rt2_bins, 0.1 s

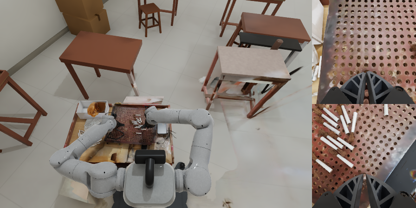R 424 15 112, 17 11 -98, 53 -85 -1, 6. L 459 276 67, 41 -4 -91, -6 -100 2, 7. Camera -129 -11 1255, 56 -1 -83, 1 -100 2

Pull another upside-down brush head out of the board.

0 128 128 125 128 128 128 255 128 128 128 129 128 128 235
